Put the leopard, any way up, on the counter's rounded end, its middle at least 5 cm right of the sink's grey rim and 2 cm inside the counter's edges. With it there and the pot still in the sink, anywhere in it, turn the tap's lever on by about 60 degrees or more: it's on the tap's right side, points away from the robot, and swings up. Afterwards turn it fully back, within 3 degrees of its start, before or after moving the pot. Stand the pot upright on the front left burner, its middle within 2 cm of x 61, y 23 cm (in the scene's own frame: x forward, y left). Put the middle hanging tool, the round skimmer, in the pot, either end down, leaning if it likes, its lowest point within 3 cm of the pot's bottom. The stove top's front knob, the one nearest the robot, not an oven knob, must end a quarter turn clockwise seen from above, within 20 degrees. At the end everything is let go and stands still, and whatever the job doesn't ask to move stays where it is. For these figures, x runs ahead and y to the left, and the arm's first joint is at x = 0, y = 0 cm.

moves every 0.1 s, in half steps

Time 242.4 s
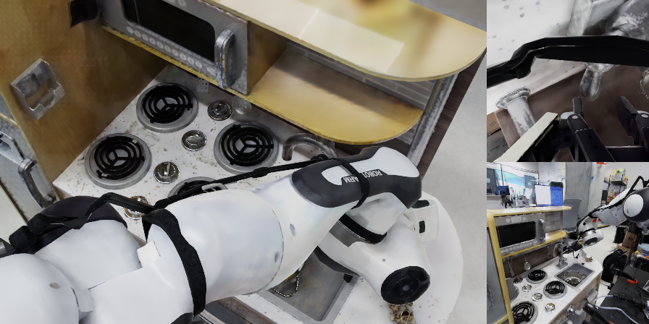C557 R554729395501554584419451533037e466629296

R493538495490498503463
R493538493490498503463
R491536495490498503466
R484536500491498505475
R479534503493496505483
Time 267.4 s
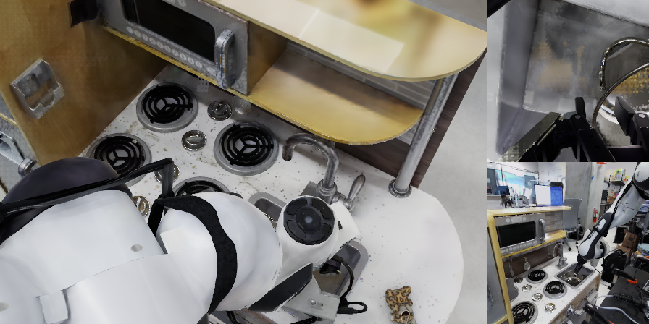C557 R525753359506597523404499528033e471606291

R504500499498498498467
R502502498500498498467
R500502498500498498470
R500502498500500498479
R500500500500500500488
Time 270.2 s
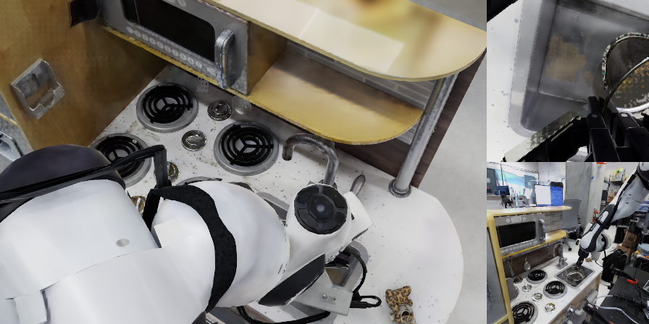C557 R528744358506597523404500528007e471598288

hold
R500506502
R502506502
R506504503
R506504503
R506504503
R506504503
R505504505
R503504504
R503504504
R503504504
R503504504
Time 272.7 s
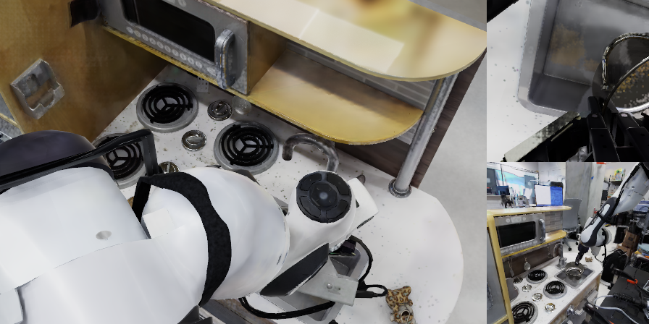C557 R530733360508596525404501527007e470591287

R417396488497510506493
R397426499497514508493
R388454508495516505493
R389472518495518505493
R395480521496520503493
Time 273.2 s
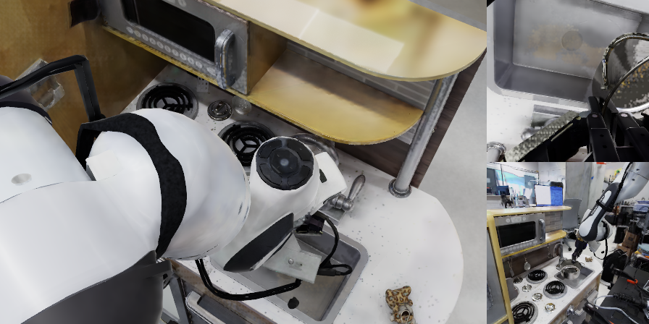C557 R514723365506597525405497532007e463579290

R403482522496522501493
R435482506496518500493
R437480504496516500493
R437480506496518500493
R426480513498520502493
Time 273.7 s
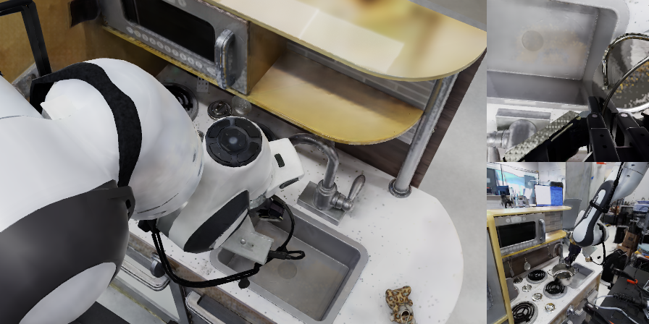C557 R500724373506597525408496540007e456576298

R441480507498516500493
R436480510498516500493
R434480512496518500493
R425480517496520501493
R440480509496516500493
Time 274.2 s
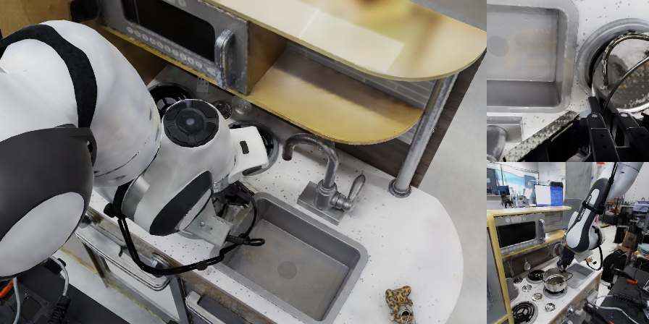C557 R487724380506597525412494547007e449574306

R438478512498516500493
R438480512498518500493
R429480517498520500493
R446482509498516500493
R442482513498514500493
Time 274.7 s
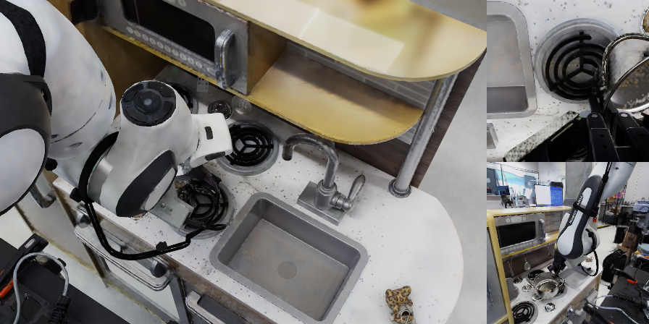C557 R474724387507597525415493552007e440574312

R441484517498514500493
R435484524498514500493
R450484516498512500493
R447486522498510498493
R448488530498510498493
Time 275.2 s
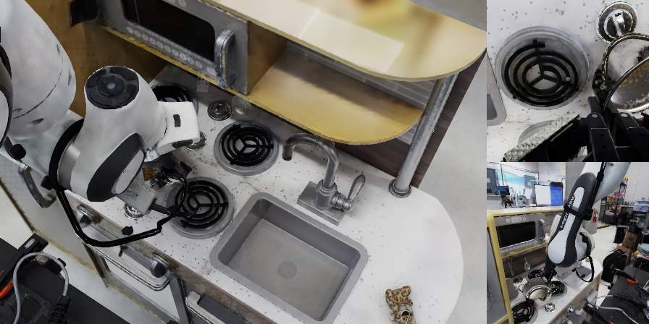C557 R462724393507597524417492556007e431574318

R443490539498510498493
R458490531498508498493
R458502531498508500493
R467512526498506500493
R471518525496506500493
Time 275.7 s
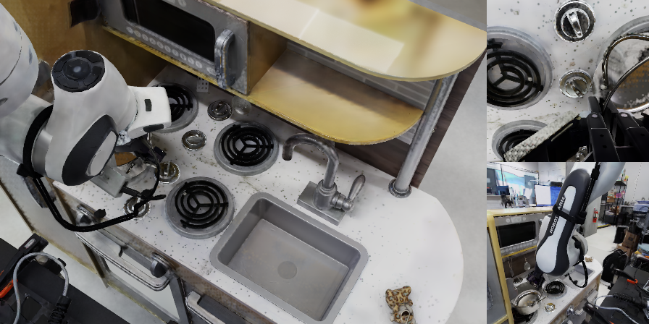C557 R451724401508596525418492556007e423575322

R473522523496506500493
R484516516496506500493
R491520509496506500493
R500520504496508500493
R504522500496508500493
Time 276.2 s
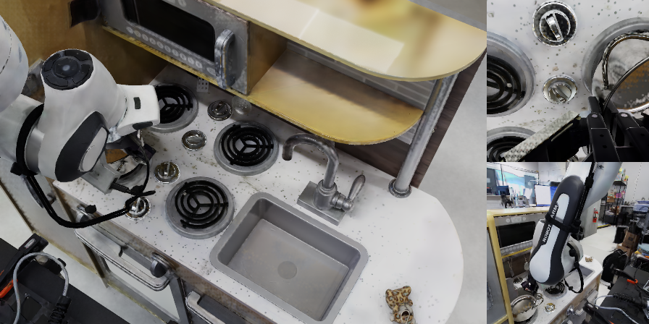C557 R447727404508596525418492556007e420578324

R502522500496506500493
R502520502496506500493
R500520502496506500493
R500518502496506500493
R502516500498506500493
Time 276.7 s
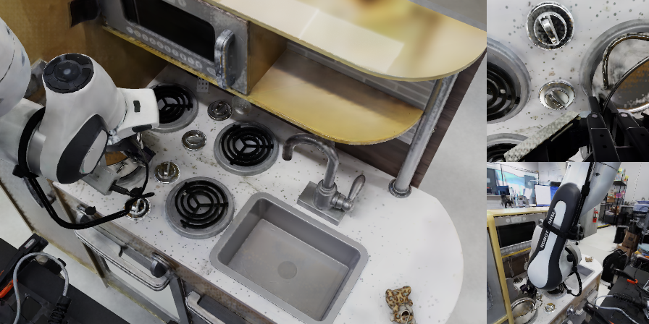C557 R446730405508597525418492556007e419581326

R502512498496506500493
R505512495496506500493
R503512492496506500493
R503512492496506500493
R503512490496506500493
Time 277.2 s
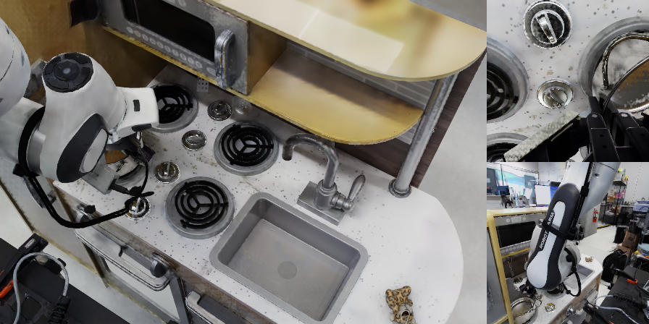C557 R446730406508596525418492557007e419581326

R503512492496504500493
R503512492
R505512493
R505512493
R505510493
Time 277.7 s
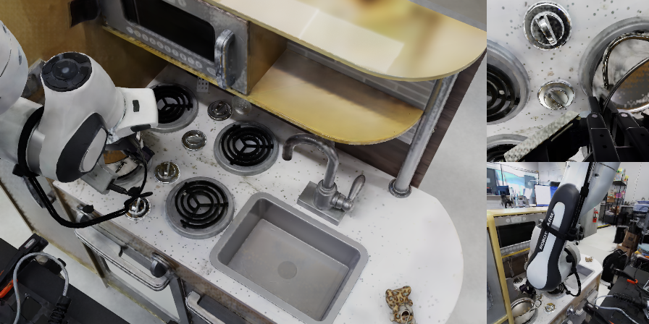C557 R446730405509597524419492558007e418581326

R503510492498500500524
R503510492498500500524
R505510495498500500523
R502502500498500500514
R501492506500500500505
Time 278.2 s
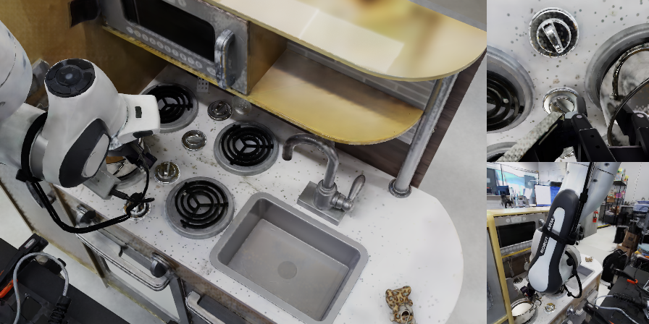C557 R447733404509597523419493559031e419583327

R499486506
R498488504
R498490498
R497492496
R499492496
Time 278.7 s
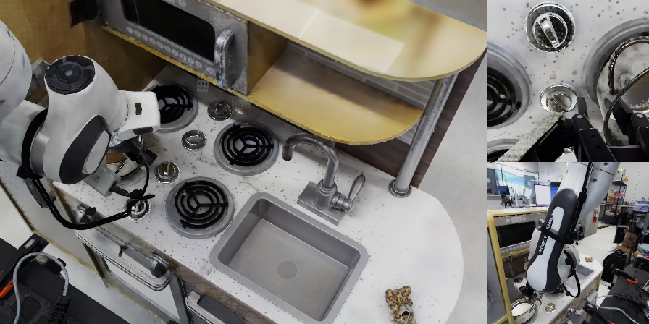C557 R447733405509597523419493559030e418583327

R499492496
R499494494
R499470492
R501446490
R518420498507504493500
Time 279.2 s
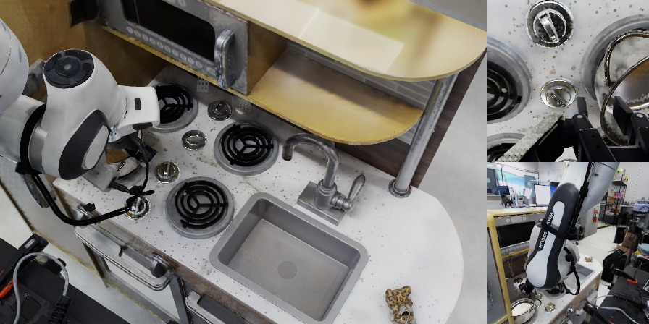C557 R447729406509597524419493559030e418580326

R536402504512506487500
R555424515521510478500
R566452522528512473500
R571484527532514468506
R575506529532516466506
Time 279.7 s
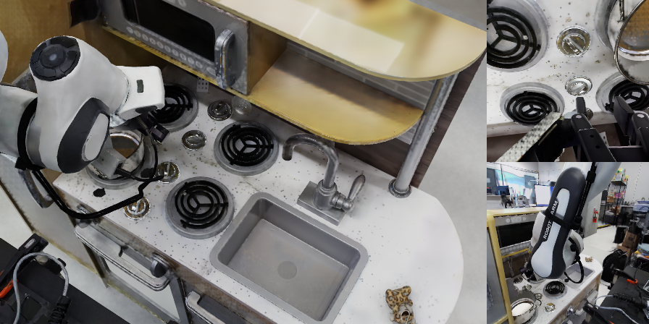C557 R459715410524591535423496564034e412576325

R580518536535516464506
R583522545535516464500
R582522551535514464500
R576520552532512468500
R567520549528510471500
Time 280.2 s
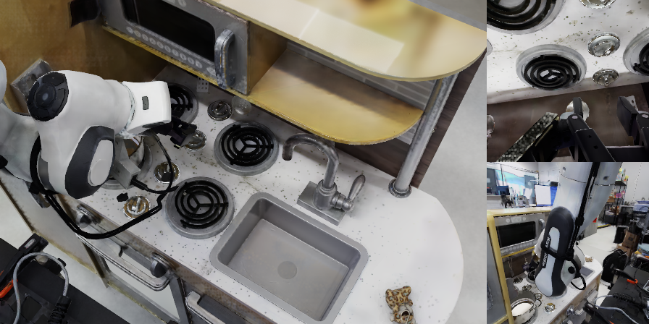C557 R472715414544577546430498571038e404588331

R546518538521506478500
R538516533519504480505
R535514529516502482505
R533512524514502484500
R532514522514502484500
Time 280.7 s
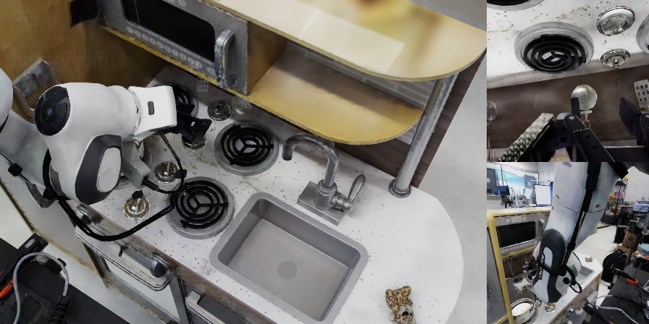C557 R478716418552569550432498573043e400598334

R528514520514502486500e479570509
R524514517514502486500
R522514515512502485500
R518516514512500485500
R515516512509500489500
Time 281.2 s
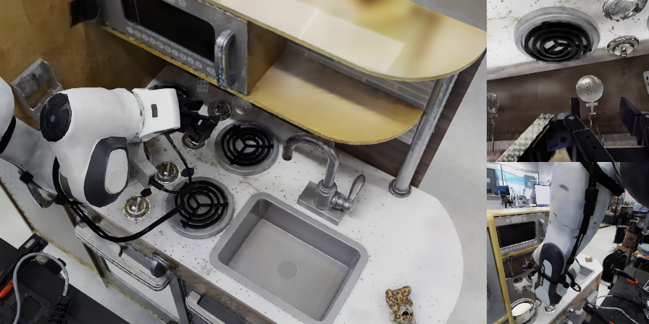C557 R482716420557564552434497575043e397604335

R509516509507498491500
R507514507505498493500
R505512505505498493500
R505512505505498495500
R504512502505498495500
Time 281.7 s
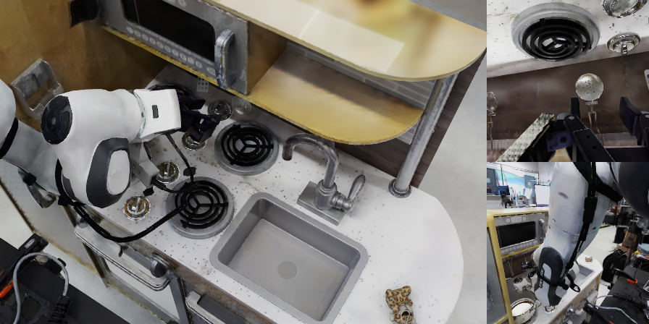C557 R483716421558562553434497575043e397607335

R504514500503498494500
R502512500
R502506502
hold
R502494502
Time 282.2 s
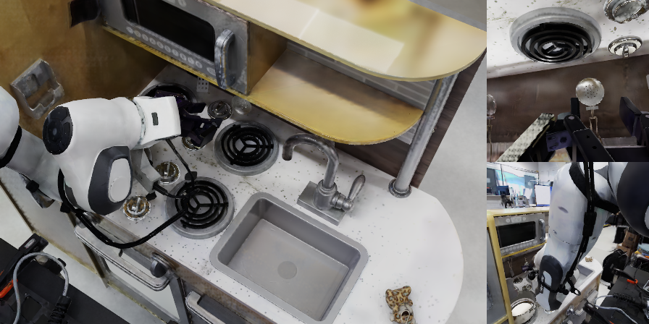C557 R483718421559560554434497575043e397611335

R502494500
R502496498
R500498496
R499498496
R499498496
R499498496
R499498496
R499498496
R499498496
R499498496
R499500496
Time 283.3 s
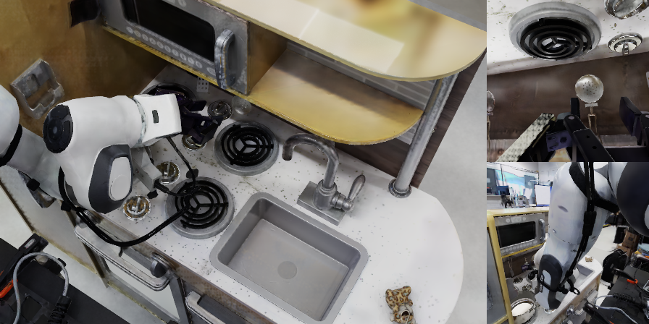C557 R483718422559560554433498574043e397610335

R499500496
R498502498
R498502498
R496504500
R496504500
R496504501
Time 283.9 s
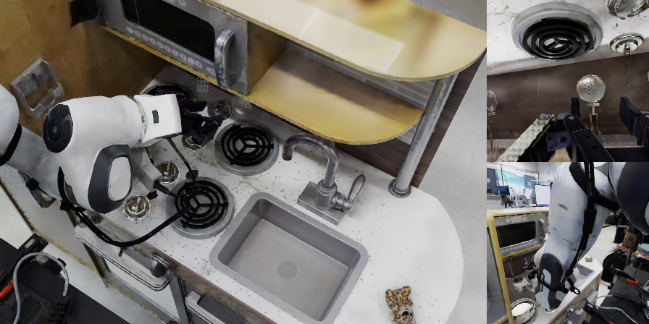C557 R483717421559560554434498575042e397610335

hold
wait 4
R520504517506494497500
R538508533511488491500
R556512551516482488495
R567516563518480486495
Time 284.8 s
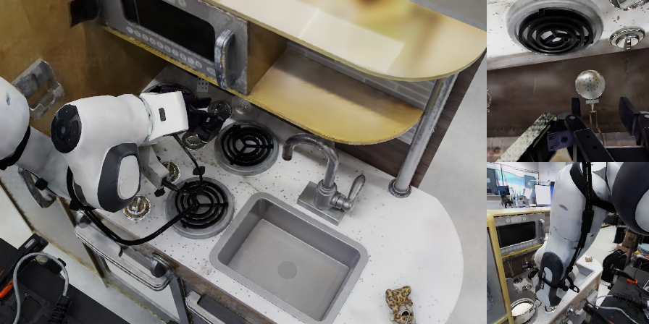C557 R487717424558558557431498572039e401612335

R565524562518480486500
R548526554516484488500
R532526552513486492500
R518522549511488493500
R512518548509488495500
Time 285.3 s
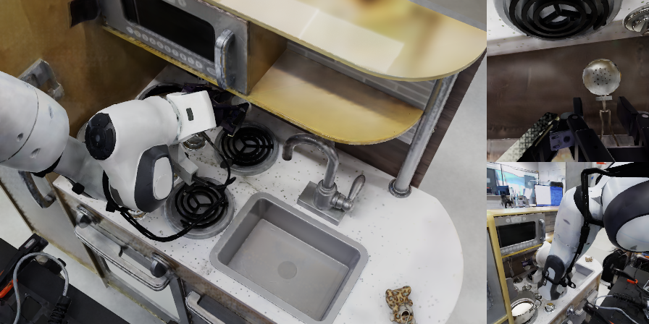C557 R496719431557553563428496569037e410621334

R511518540507490495500
R514520534505492495500
R511520528502492496500
R511522526502494496500
R509522525502494496500
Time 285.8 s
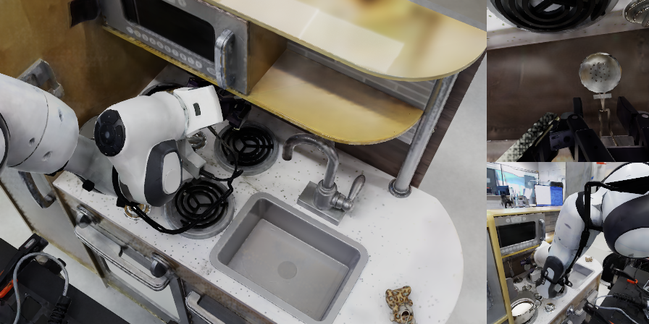C557 R498719435557552564427496568037e412625333

R509520525502494496500
R505520521502494496500
R502520516502494496500
R501520512502494496500
R499520510502496496500
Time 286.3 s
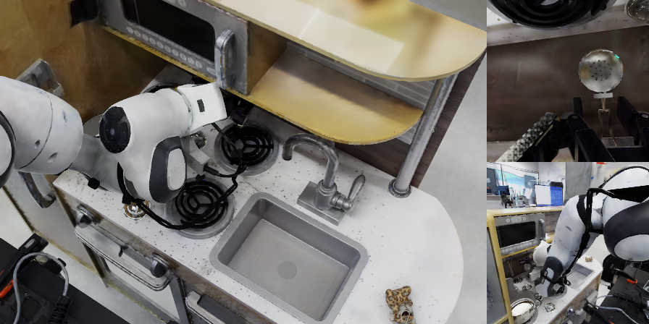C557 R499719436557551564426496568037e414627332

R497520508
R497518508
R497516506
R495512505
R497506506
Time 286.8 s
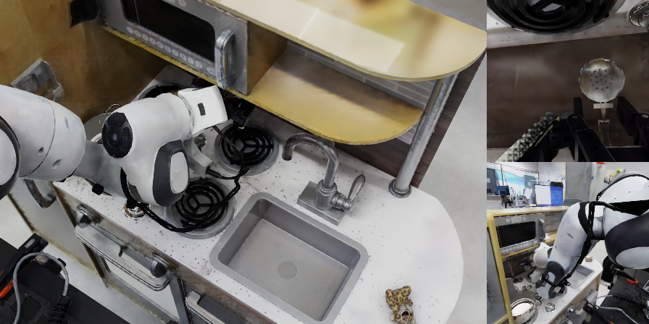C557 R499722437556550565425498566037e414631332

R498500504
R498496502
R500494500
R500494498
R498496498
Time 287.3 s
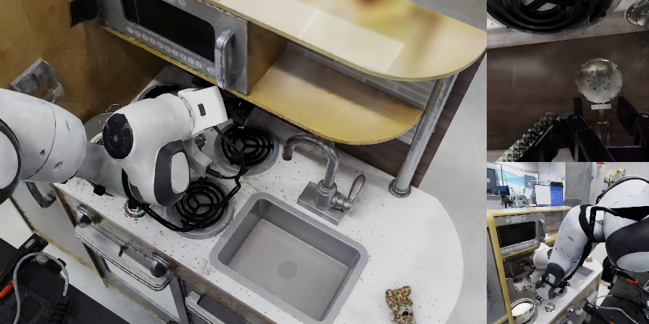C557 R499722438556550566425497566037e414632331

R499498496
R499498496
R499498496
R500498496
R500498496
R500498496
R500498496
R499498496
R498496498
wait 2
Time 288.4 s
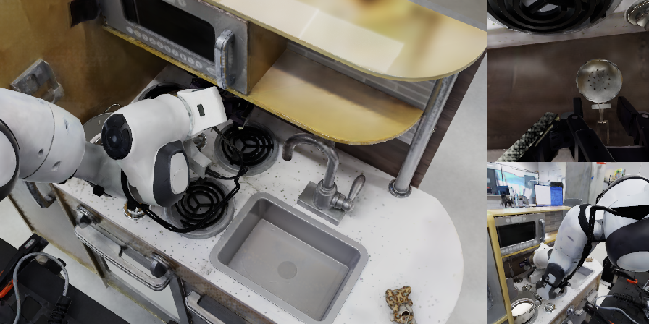C557 R499721437556550566425497566037e414631331

hold
hold
hold
hold
hold
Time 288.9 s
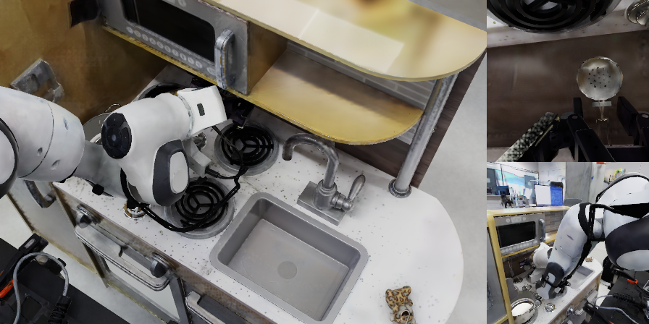C557 R499721437557550566425497567037e413631332

R500502500500498502462
R500502502500498502462
R500502502500498502465
R500502502500498502475
R502504498500500502478
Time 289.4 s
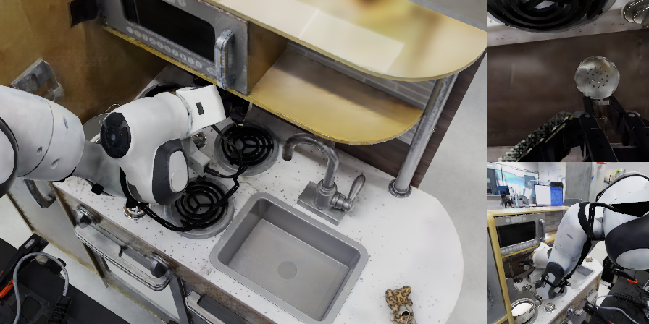C557 R499721438556550566425496566018e413631332

R504506497498500502482
R504506497498500500482
R504506497498500500482
R502506496
R502506496
R502506496
R502506496
R502506496
R502506496
R504502497502508500490
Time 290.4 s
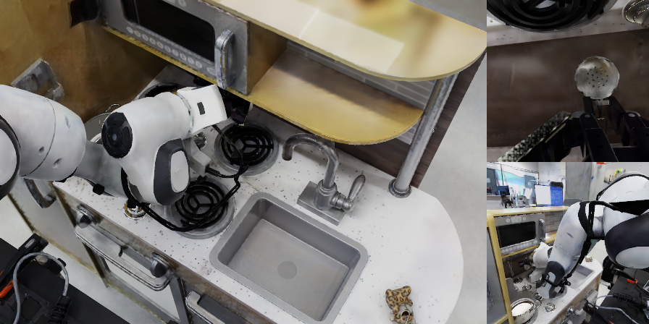C557 R499721438556550566425496566018e413630332

R504498497502516500490
R504492497504522500490
R500488500504522499490
R498482502502516496490
R500478504503510494490
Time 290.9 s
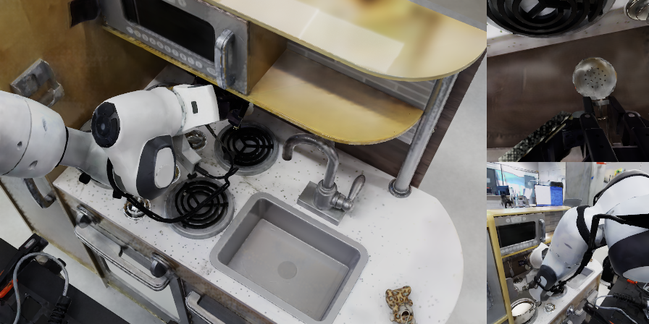C557 R500721436562551559434493575018e407632332

R501472506503504494490
R501468508503502494490
R501470510503500494490
R499472510503500494490
R497472510
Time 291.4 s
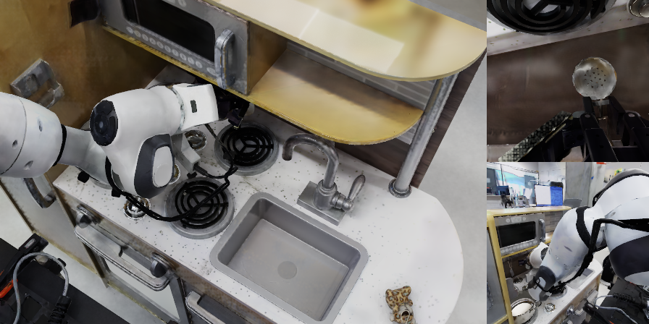C557 R500720436563551559435494575018e406632332

R497474510
R497474510
R497474510
R495476511
R493484511
R491492509
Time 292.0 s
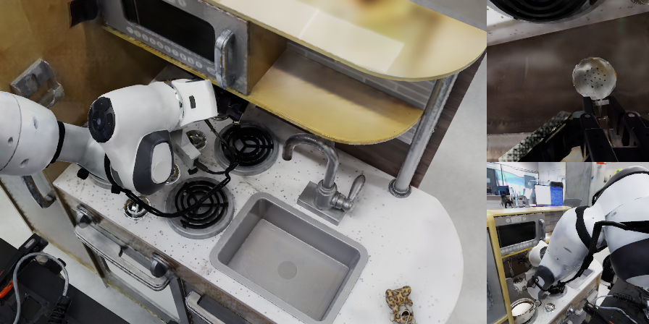C557 R500716437564549559435494576018e405632333

R493498505
hold
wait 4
R499502496
R493502491
R493502491
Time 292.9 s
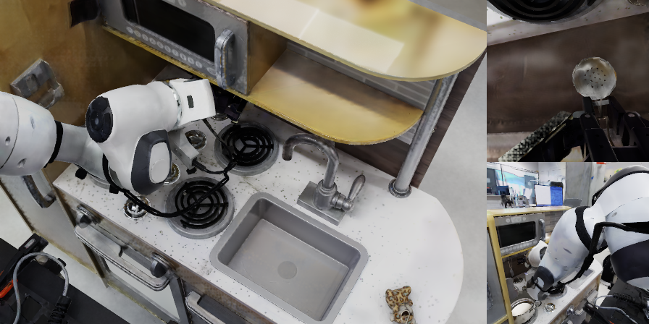C557 R500717436564549559435495576018e404632333

R489500489
R484496486
R483494488
R481494488
R479494487
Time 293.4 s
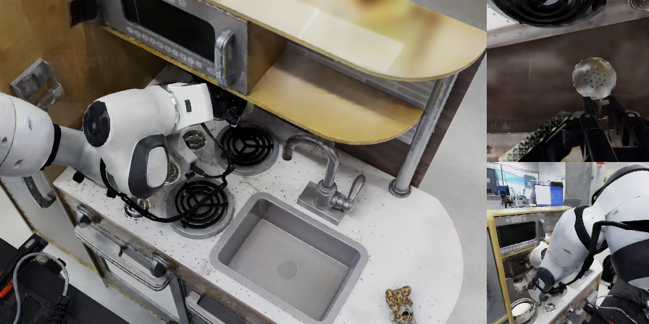C557 R499717434565549559435495576018e403631333

R481494488
R479494487
R480494485
R481494488
R483494492
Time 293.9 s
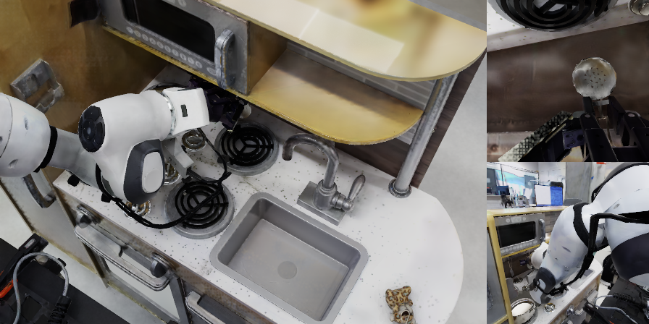C557 R498717432565548558435495576018e402629333

R484494496
R486494500
R486494502
R490496501
R496496501
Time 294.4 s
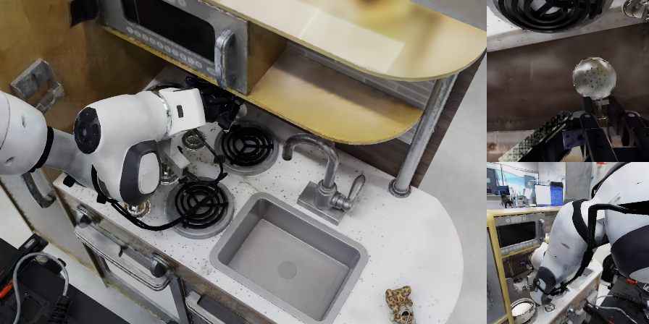C557 R496717432564549559434495575018e401627334

hold
R504498499
R506500499
R506502501
R504502500
